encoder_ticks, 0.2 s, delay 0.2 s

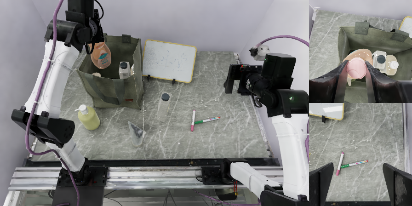R joints 1 59 76 -52 0 0, 280 -301 319, 82 2 -57, 2 -100 0, 88. L joints -14 101 124 -55 -20 -12, 451 239 383, 85 12 -52, 14 -99 0, 30. Camera -126 34 852, 51 -4 -86, -1 -100 4
2058,2723,2917,1452,2043,2047,88,1883,3202,3456,1418,1823,1914,30

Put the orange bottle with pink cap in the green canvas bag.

2058,2723,2917,1452,2043,2047,88,1885,3226,3436,1445,1796,1915,0
